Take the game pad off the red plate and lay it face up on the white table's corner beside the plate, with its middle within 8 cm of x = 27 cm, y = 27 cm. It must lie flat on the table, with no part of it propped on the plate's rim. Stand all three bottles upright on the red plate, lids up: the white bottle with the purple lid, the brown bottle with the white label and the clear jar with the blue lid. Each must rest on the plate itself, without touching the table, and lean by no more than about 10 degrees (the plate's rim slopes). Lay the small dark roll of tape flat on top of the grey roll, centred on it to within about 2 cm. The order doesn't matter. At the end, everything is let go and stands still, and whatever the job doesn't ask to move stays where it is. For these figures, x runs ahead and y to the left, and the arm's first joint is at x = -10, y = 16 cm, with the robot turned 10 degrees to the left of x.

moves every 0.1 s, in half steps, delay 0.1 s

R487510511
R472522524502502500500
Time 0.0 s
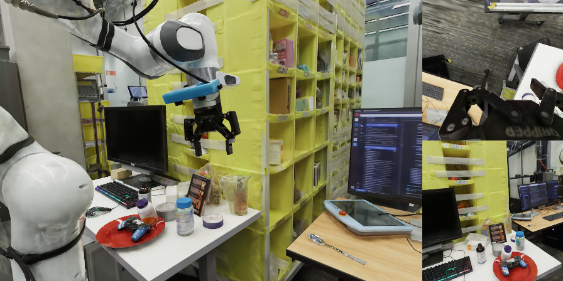C508 R500536396509599491414512549087e404458323

R453536540504504501500
R441544556506506499500
R442542554506506499500
R439542555506506499500
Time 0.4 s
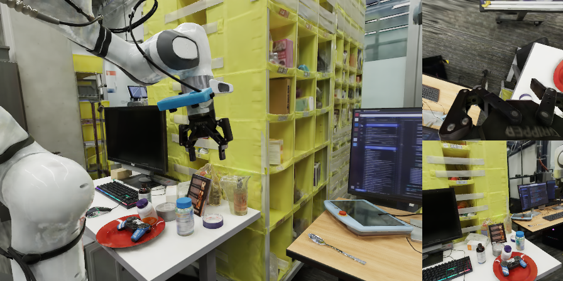C508 R494542402508599491414512549087e404458323

R437544557508508500500
R432546560508508500500
R448536545506506499500
R446536545506506499500
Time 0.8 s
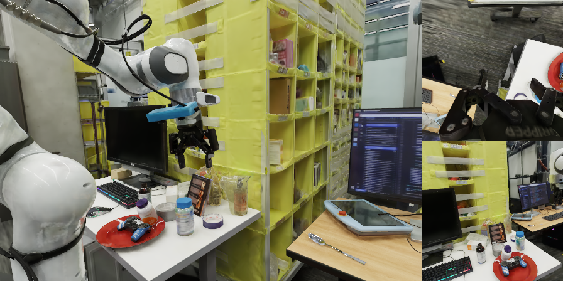C508 R486548408508599492415511551087e404458323

R445538551508508500500
R437544559508508500500
R450536548506506499500
R448540547506506501500
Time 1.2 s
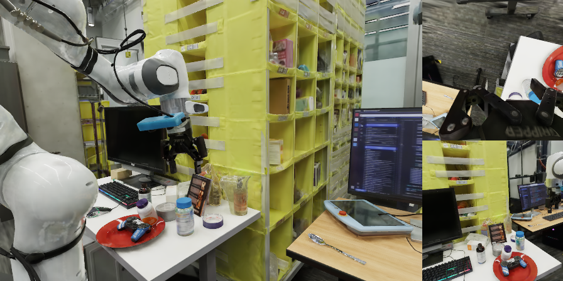C508 R479553414509599494416510553087e405458324

R447542551506508501500
R439548559508508502500
R450540548506508501500
R447542549504508501500
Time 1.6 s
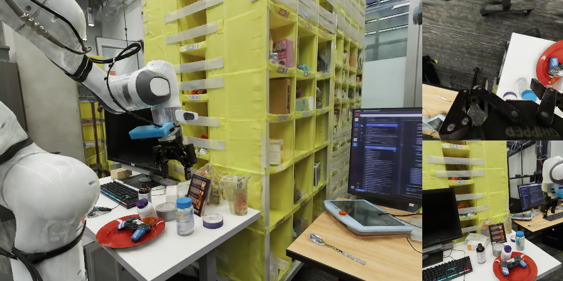C508 R471559421509600496417509555087e406457325

R445544551506508501500
R437548559506508501500
R450540548503506503500
R447542549503506503500
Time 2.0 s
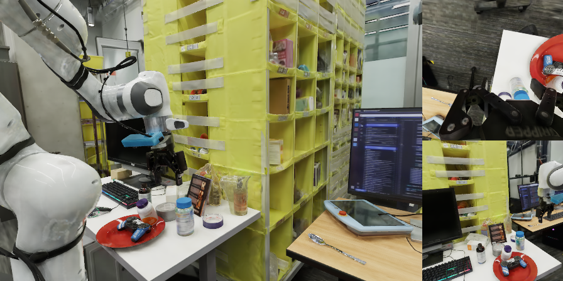C508 R464565427509600498418509557087e408456329

R446544553505508503500
R437550559505508503500
R448540547503508503500
R445544549503508503500
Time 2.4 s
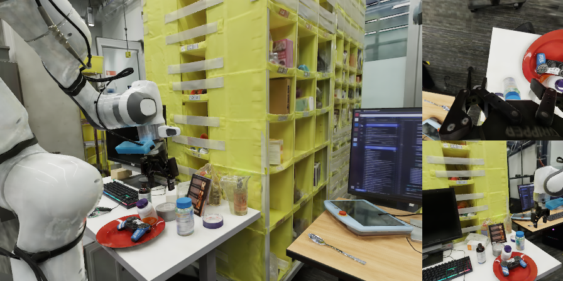C508 R456570434509600499420507559087e410454334

R444544552505508503500
R436550561505508503500
R447540549503506503500
R445542551503506503500
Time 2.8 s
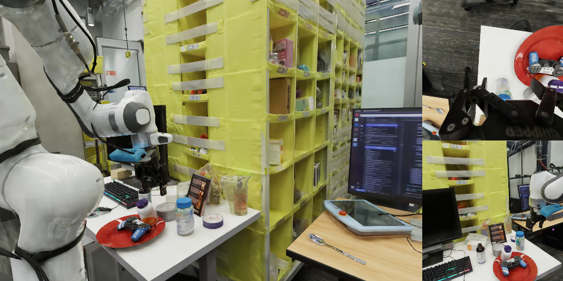C508 R449576440509600501421506561087e413453341

R443542556503508503500
R435546565505508503500
R448538553503508503500
R446540555503506505500
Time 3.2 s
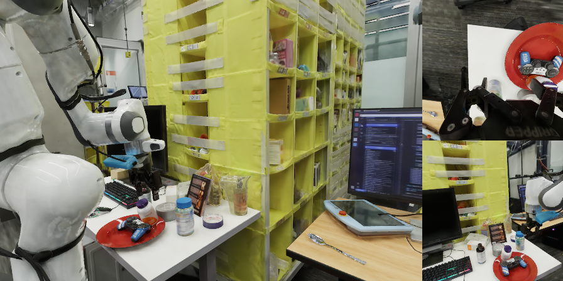C508 R441582446509600503422505563087e415452349

R445544559503508503500
R439548566503508503500
R450540554
R450544556
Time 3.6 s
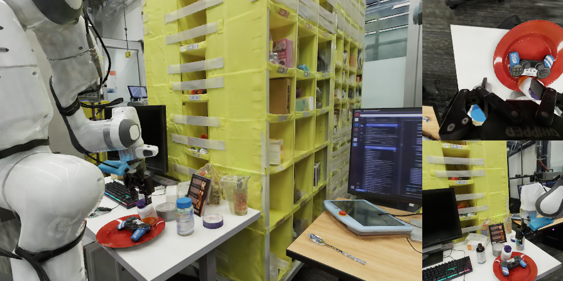C508 R433588453507600504424503565087e418452357

R449544560502506500500
R446546563504506501500
R452542554504506501500
R457538549503506503500
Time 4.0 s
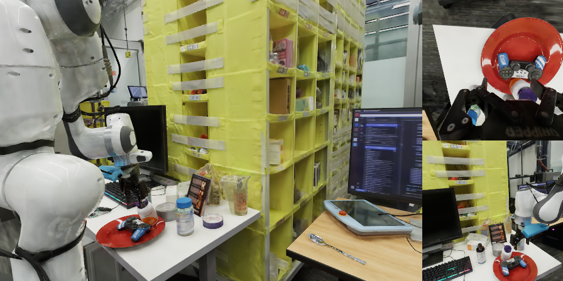C508 R425594460508600506425502566087e422453368

R463532545
R465528541
R469524536
R474520533
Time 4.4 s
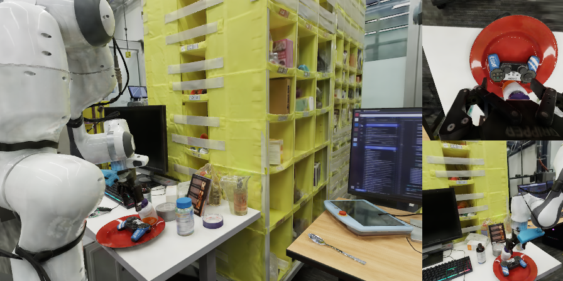C508 R421598464507600506426501568087e425455374

R477516527502504500500
R481514526
R482512524
R484512525
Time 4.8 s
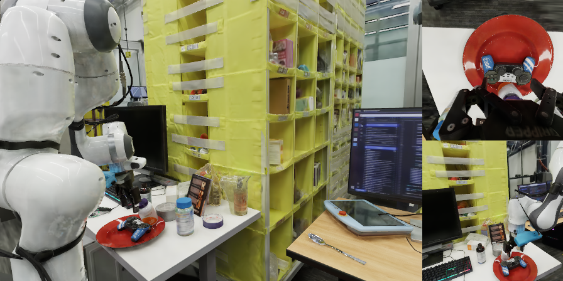C508 R418600466506600506427501568087e426457378

R486512523
R490510518
R494508515
R497504512
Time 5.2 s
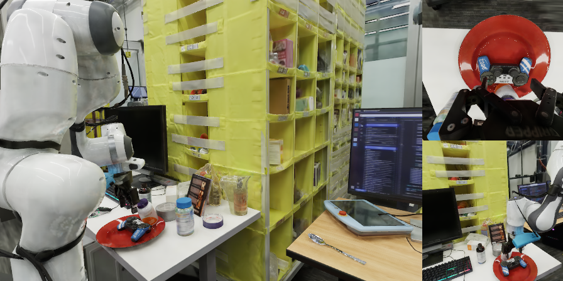C508 R416601467506600506427500568087e427457381

R499502512
R499502512
R499502512
R500502510
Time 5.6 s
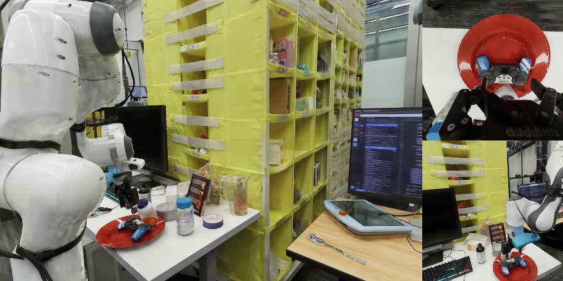C508 R416602468506600506427500569087e427458381

R499502506
hold
hold
hold
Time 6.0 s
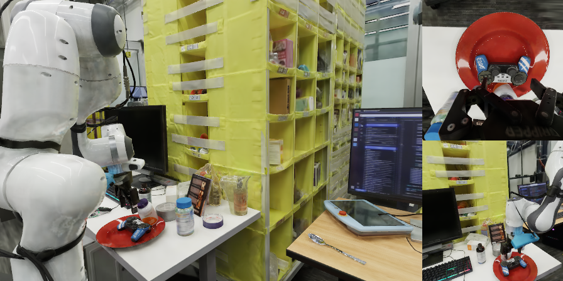C508 R416602469507600507428500569087e427458382

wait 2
R504518499
R506534499
R507544498
R504548499
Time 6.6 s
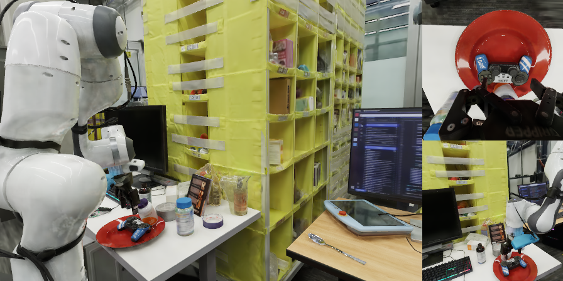C508 R417604469507599507427500569087e428459384

R502542500
R500532502
R499526504502500500500
R499522504
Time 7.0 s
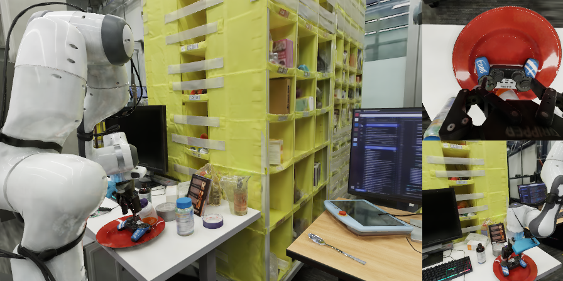C508 R417610469507600507427500569087e430461389

R501520502
R501520502
R501514502
R499508504
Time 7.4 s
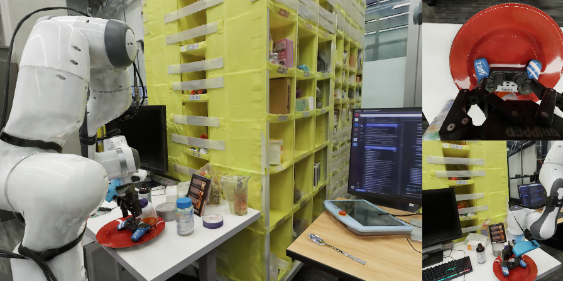C508 R418613469507599508427500569087e430463391

R499504504
hold
hold
hold
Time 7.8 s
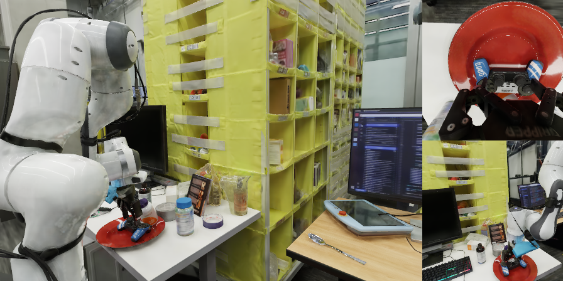C508 R418614469507599508427500569087e430463392

R500500502500502500460
R500500500500500500460
R500500500500500500460
R500500500500500500460
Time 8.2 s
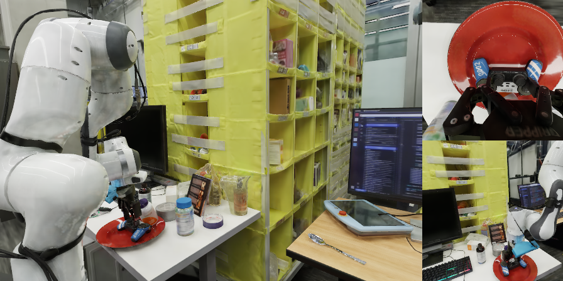C508 R418614469507599508428500569069e430463392

R500500498500500500460
R500500498500500500460
R500500498500500500460
hold
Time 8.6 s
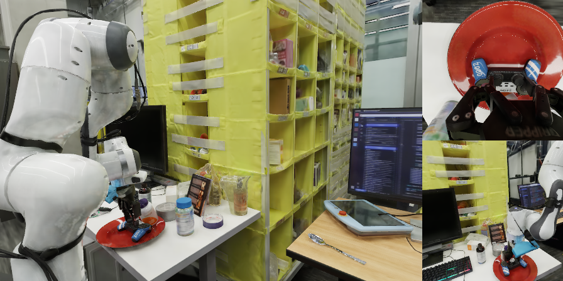C508 R418614469507599508428500569064e430463392

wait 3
R491484487
R481468477
R468442451
R458416428
R471410413500512498490
R494414404499524496490
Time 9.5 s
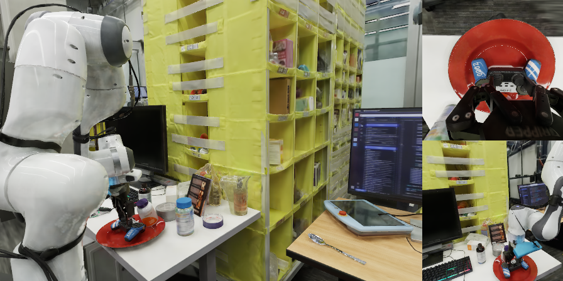C508 R411610465505600508429498570064e428461387

R522434409498536493490
R535452416498546493490
R546466427498552493490
R551474434499556496490
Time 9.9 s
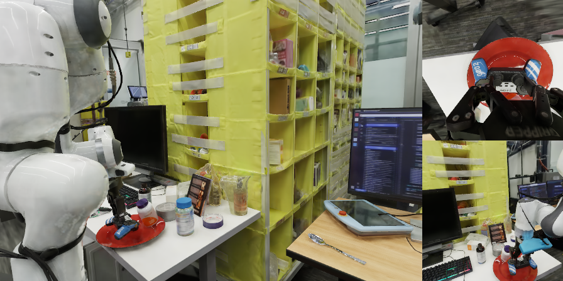C508 R412602454507600507444498583064e422455372

R563478441499556498490
R577478444499558498490
R593476448499556498490
R600474452499556498490
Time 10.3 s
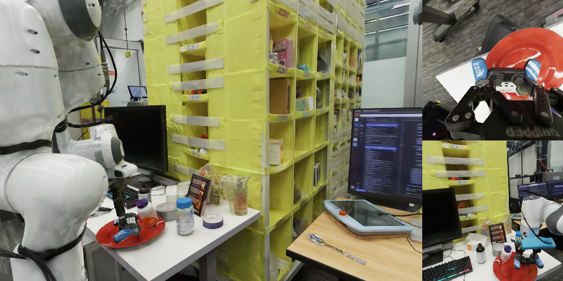C508 R419601449508600505465498594064e420453366

R579476461499542498490
R581478464499540498490
R583478464499542498490
R574480466497538497490
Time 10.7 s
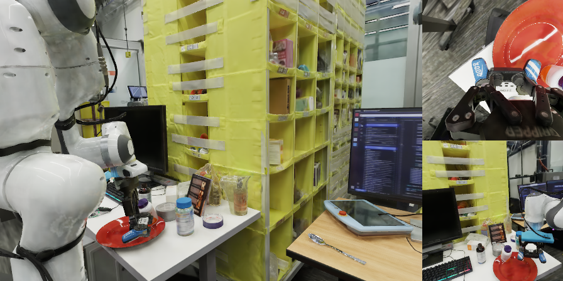C508 R431599445510599503487498599064e420452362

R578482467496542499490
R580482468496548499490
R581488470498554500490
R581494472498556500490
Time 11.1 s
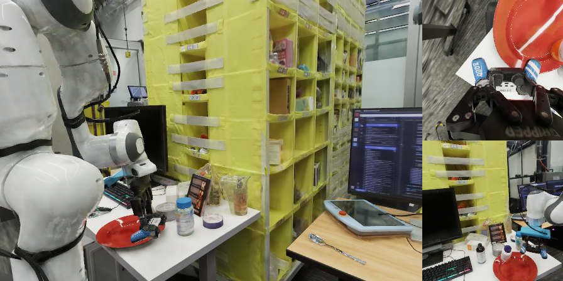C508 R442598442511599501508498600064e421452360

R574508474498554500490
R569522477496552501490
R554542482496536501490
R542556489496522501490
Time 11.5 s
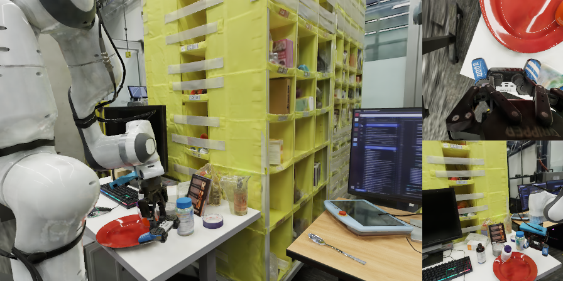C508 R452599439511599499534497594064e423452362

R529560499498510501490
R520556503
R518546504
R515536506
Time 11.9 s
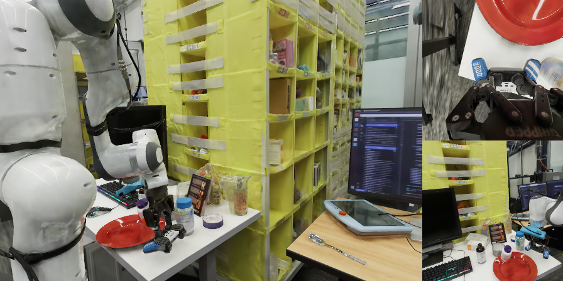C508 R456607437511599497539499592064e430454369

R515524506
R511518507
R511516507
R509516504
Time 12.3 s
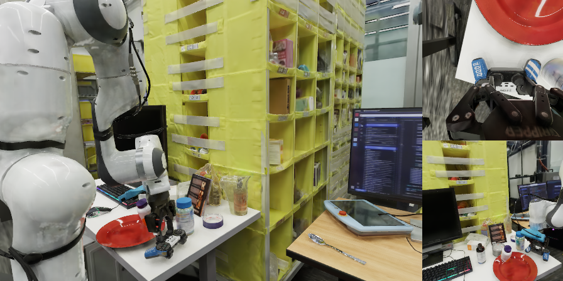C508 R457611437510599496539499592064e434456373

R509516504
R507514504
R507512504
R507508506
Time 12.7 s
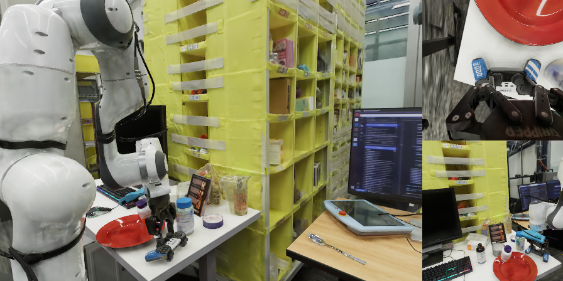C508 R457613437510599496539499592064e436457375

R507504506
R507500506
R507498506
R507498506
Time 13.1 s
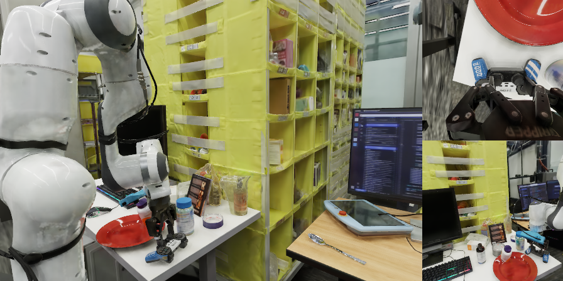C508 R457614437510599496540499592064e437457376

R505498503
R504498501
hold
hold
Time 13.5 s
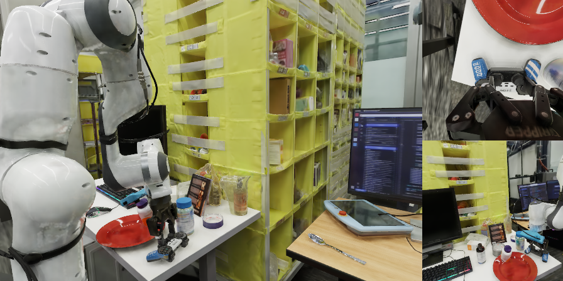C508 R458614438510599497540499592064e437457376

hold
hold
hold
hold
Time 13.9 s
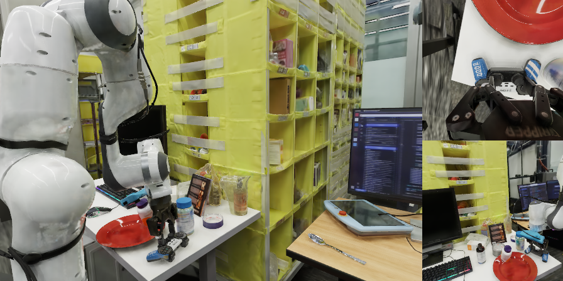C508 R458614438510599497540499592064e437457376

hold
hold
R500496498500500500518
R500492500500500500518
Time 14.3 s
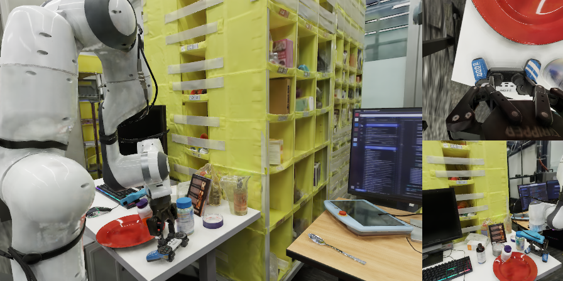C508 R458614438510599497540499592064e437457376

R500484500500500500518
R498476500500500500511
R494460501
R489446502
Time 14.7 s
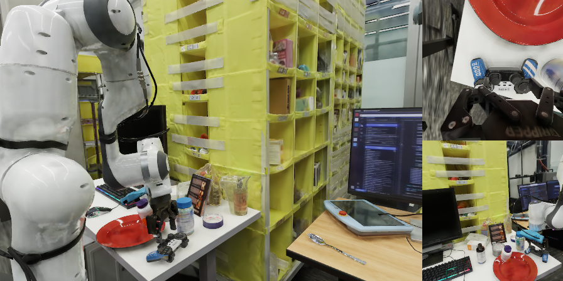C508 R457613439510599498540498591082e436457375

R472430512499486496500
R459420525502474492500
R444426536502468490500
R435436540503466488500
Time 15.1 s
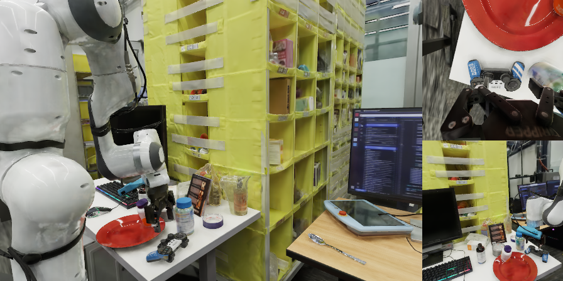C508 R454605445511599501534495594082e431455371

R434446542502468490500
R435454548502466490500
R438460553502464490500
R444466552500466490500
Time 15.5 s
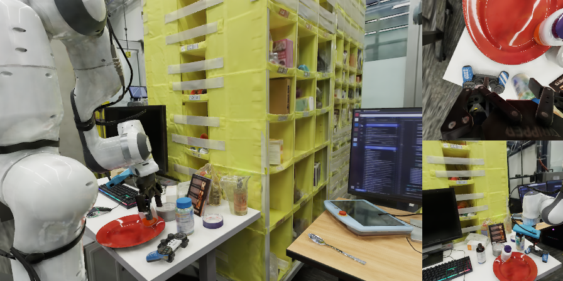C508 R443596454516598509516488598082e424453367

R446468553500466490500
R445468557500468490500
R445470557500468490500
R446478555500470490500
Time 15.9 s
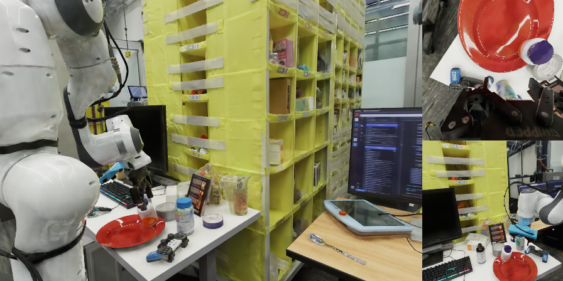C508 R435591464519597516500484599082e422453367

R451486550500472492500
R459494544498476493500
R464498537497482495500
R470500532497486495500
